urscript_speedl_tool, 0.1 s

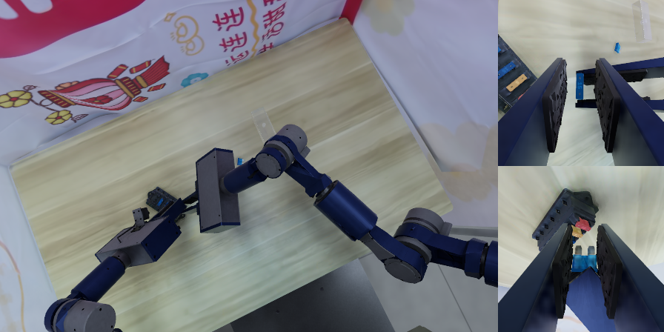R -132 781 28, -57 80 -20, 11 -17 -98, 16. L -159 765 26, 40 72 58, 79 -59 19, 19. Camera 868, 1 99 16, 100 -1 0

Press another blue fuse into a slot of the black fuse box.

speedl(in_tool([0.000, 0.000, 0.000, 0.00, 0.00, 0.00]), a=5) # right
rq_move(221) # right
speedl(in_tool([-0.005, 0.001, 0.007, 0.00, 0.00, 0.00]), a=5) # left
rq_move(200) # left
